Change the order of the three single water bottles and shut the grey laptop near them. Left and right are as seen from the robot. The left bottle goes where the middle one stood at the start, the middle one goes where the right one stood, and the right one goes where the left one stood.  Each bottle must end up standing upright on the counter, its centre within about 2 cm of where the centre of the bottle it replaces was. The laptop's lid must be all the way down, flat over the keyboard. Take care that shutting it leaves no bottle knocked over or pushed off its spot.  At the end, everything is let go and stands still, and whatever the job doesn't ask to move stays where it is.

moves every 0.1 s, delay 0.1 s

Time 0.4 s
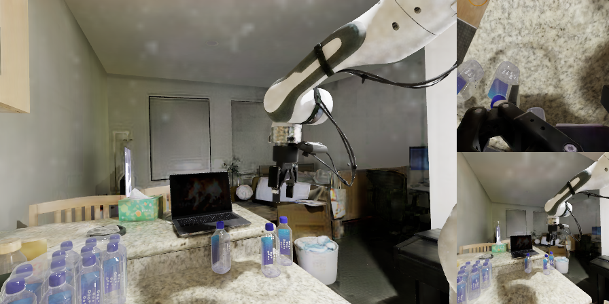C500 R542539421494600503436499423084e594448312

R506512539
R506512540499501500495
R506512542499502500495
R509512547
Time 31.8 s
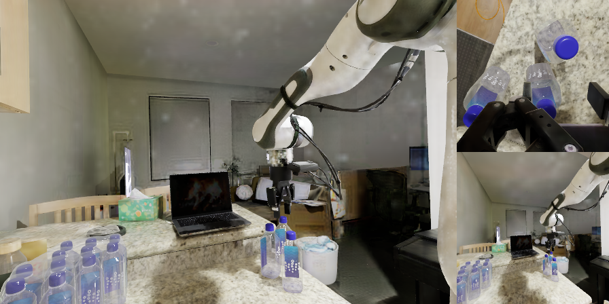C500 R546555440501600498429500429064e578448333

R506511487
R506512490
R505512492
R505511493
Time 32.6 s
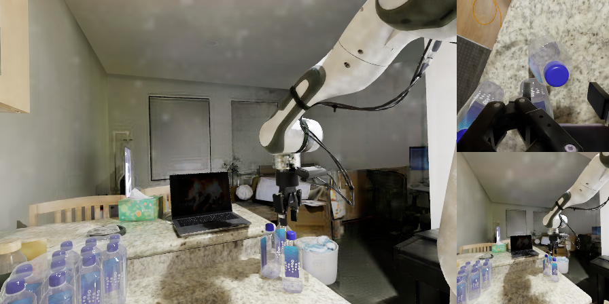C500 R549559433501600498430499429064e582447328

R503505499
R502504501
R501504502
R501504502
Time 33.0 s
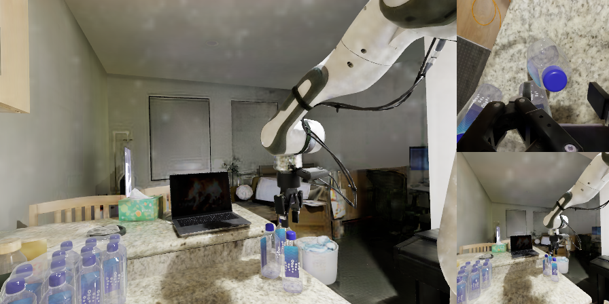C500 R550560431501600498430499429064e582447327

R501504502
R501503502
R501502501
hold
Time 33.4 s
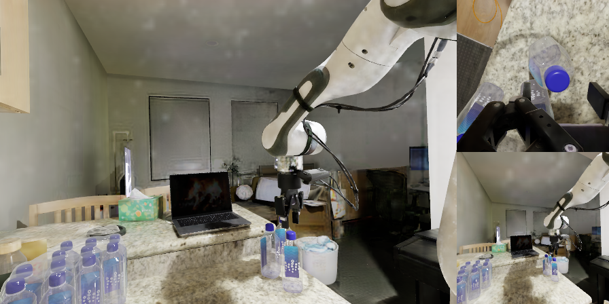C500 R550561432500600499429500429064e583447327

hold
hold
hold
hold
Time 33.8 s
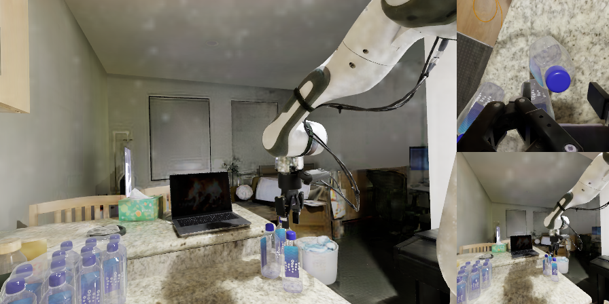C500 R550561432500600500429500429064e583447327

hold
R500510499
R500519499
R500526498
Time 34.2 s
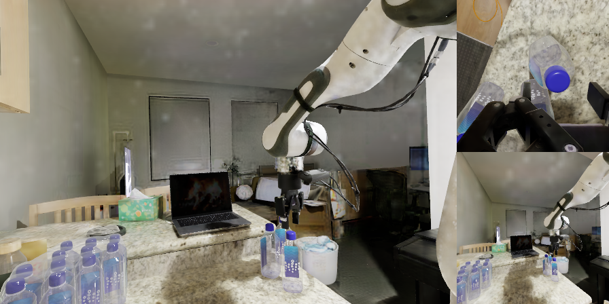C500 R550561432500600500429500429064e583447327

R500529499
R500522501
R499515502
R499508504
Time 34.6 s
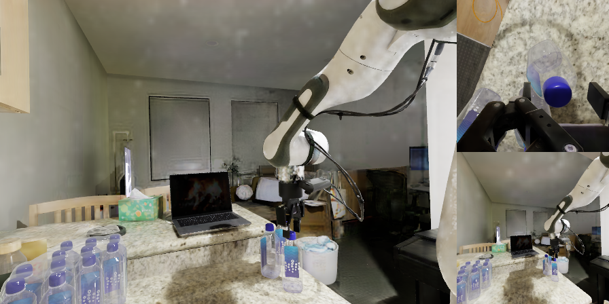C500 R550568430501600501430501429064e582447328

R499504504
R499503504499500501460
R499503504499500501460
R498503503499500501460
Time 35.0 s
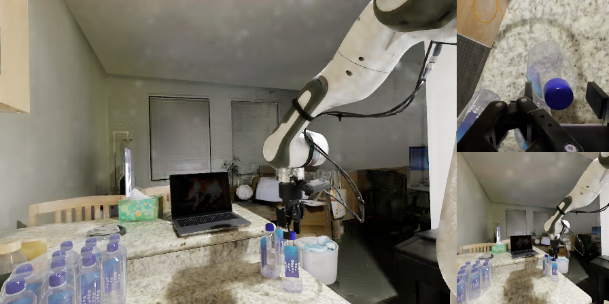C500 R550568430501600501430501429056e581447329

R498503503499500501460
R498502503499500501460
R499500503499500501468
R499491502499500500469
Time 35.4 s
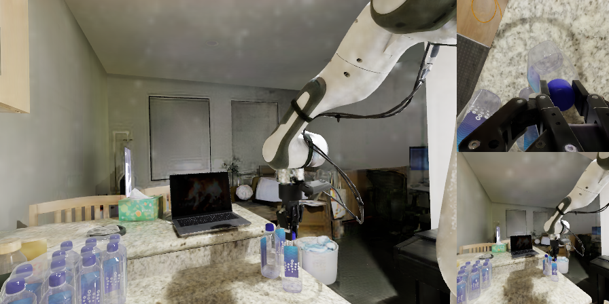C500 R550569431500600500429500429031e580447330

R499482500500500500469
R485477496499500500469
R472474490
R470477487
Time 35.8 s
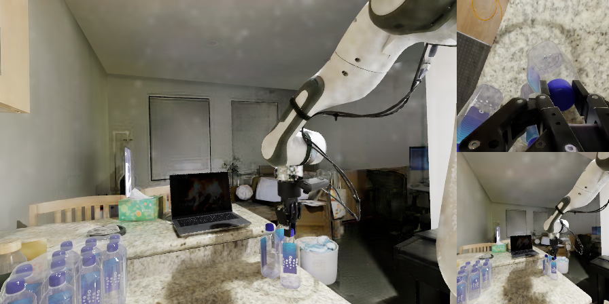C500 R549566433500600500430500429031e580448330

R462482487
R458487488
R457491490
R456493498
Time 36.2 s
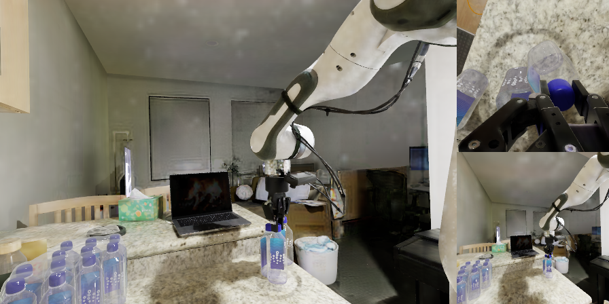C500 R537562431499600501431500428031e579448330

R456496506
R458497511499502498490
R460499519499502498490
R461499524498502498490
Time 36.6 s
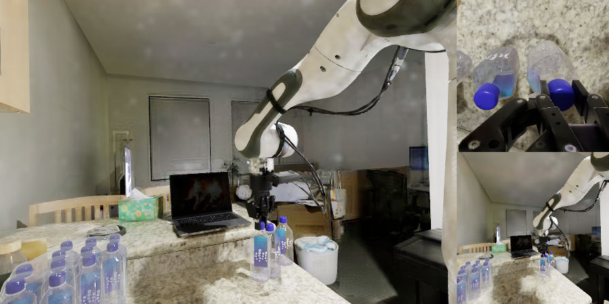C500 R525561433498600501431500428031e574449333

R464499526498502498490
R464499529498502497490
R464499532498502497490
R465500531498502498490
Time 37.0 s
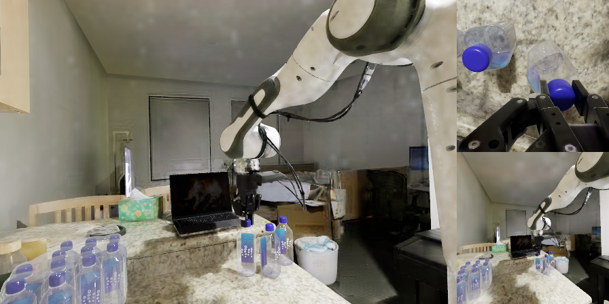C500 R514561442498600501431500427031e565452341

R465500532498502498490
R464501532498502498490
R465501531498502498490
R466504527498502498490
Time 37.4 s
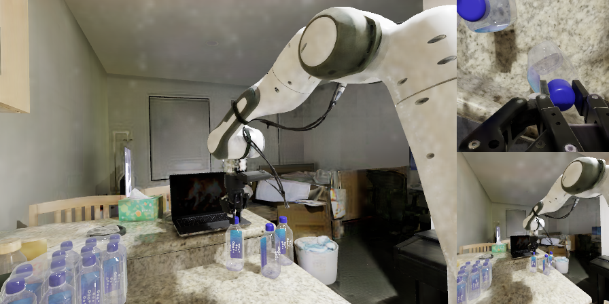C500 R505562452499600501431500428031e557457349

R470506523498502498490
R474507518498502498490
R478506514498502498490
R483503510498503499490
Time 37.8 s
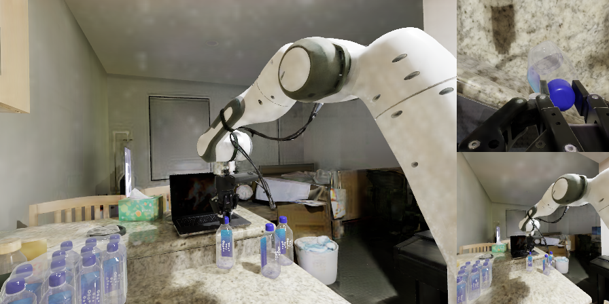C500 R496564459499600501431500427031e550464356

R489504506498503499490
R494504501498503499490
R497505498498503499490
R497506496498503499490
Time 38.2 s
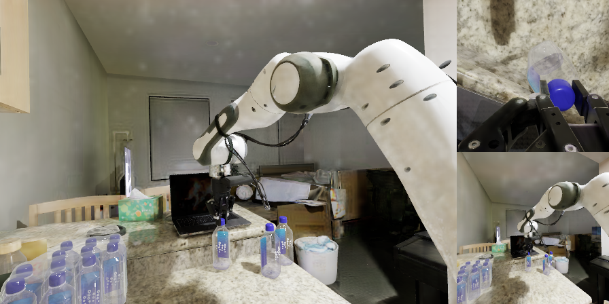C500 R493567463500600501431501427031e547468359

R497506496498503500490
R496506496
R497504496
R497501497
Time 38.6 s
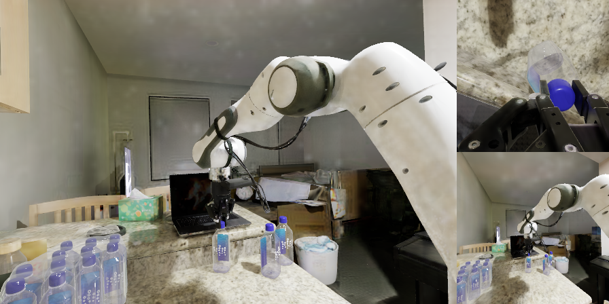C500 R493569463500600500431500428031e546469360

R497500496
R497500496
R497500496
R498500496
R498500497
R499500497
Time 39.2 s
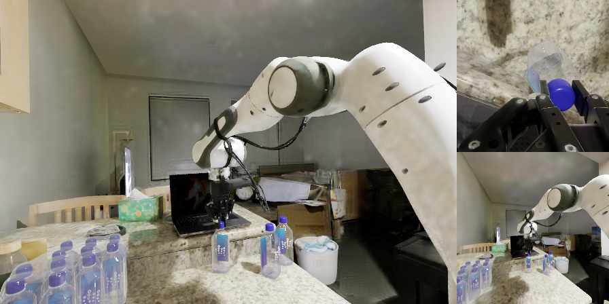C500 R493569462499600500430499428031e546469360

R500500498
R501500498
R502500498
R502500499
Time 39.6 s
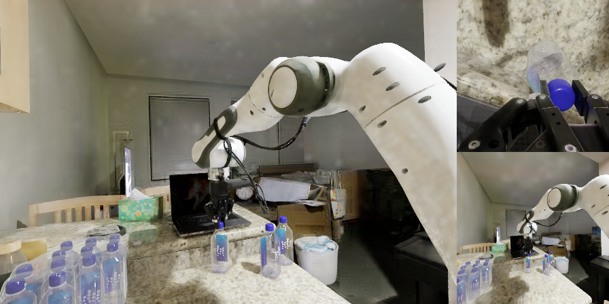C500 R492569462499600499429499429031e546469360

R502500499
R502500499
R502500499
R502500499
R502500499
R502500499
R502500499
R502500499
R502500499
R502500499
R502500499
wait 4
R501501500500500500533
R501501500500500500533
R501500500500500500533
